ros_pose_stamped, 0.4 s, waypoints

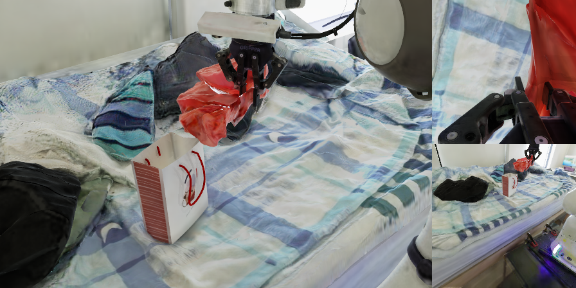R 536 -151 251, 2 0 -100, 87 48 2, 22. Camera -178 460 652, 71 -53 -47, -60 -80 0
pose: {position: {x: 0.5358, y: -0.1515, z: 0.2513}, orientation: {x: 0.508, y: 0.861, z: 0.006, w: 0.008}}
gripper: {position: 0.0224}

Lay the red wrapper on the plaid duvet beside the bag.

pose: {position: {x: 0.5151, y: -0.2042, z: 0.2451}, orientation: {x: 0.506, y: 0.862, z: 0.002, w: -0.002}}
gripper: {position: 0.0000}
